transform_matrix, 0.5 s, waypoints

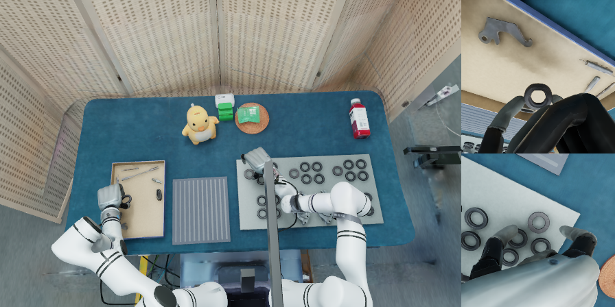R 469 -49 80, -4 11 -99, 90 43 1, 61, tips 24 90 126, 20 140 143, -2 80 88, -16 86 79, -35 85 78. L 368 446 77, 15 -33 -93, 87 49 -3, 36, tips -9 89 121, 5 120 152, 10 74 84, 22 85 73, 39 88 65. Camera 58 49 1342, 36 -2 -93, -4 -100 0
right matrix: -0.424 0.905 -0.042 0.469 0.898 0.426 0.108 -0.049 0.116 0.008 -0.993 0.080; gripper: 0.061; thumb: 0.024 0.090 0.126; index: 0.020 0.140 0.143; middle: -0.002 0.080 0.088; ring: -0.016 0.086 0.079; little: -0.035 0.085 0.078
left matrix: -0.469 0.870 0.148 0.368 0.807 0.491 -0.329 0.446 -0.359 -0.035 -0.933 0.077; gripper: 0.036; thumb: -0.009 0.089 0.121; index: 0.005 0.120 0.152; middle: 0.010 0.074 0.084; ring: 0.022 0.085 0.073; little: 0.039 0.088 0.065

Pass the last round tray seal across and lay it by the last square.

right matrix: -0.521 0.849 -0.087 0.430 0.748 0.504 0.432 -0.042 0.411 0.160 -0.897 0.134; gripper: 0.067
left matrix: -0.587 0.788 0.187 0.352 0.379 0.472 -0.796 0.316 -0.715 -0.396 -0.576 0.123; gripper: 0.033; thumb: -0.009 0.089 0.122
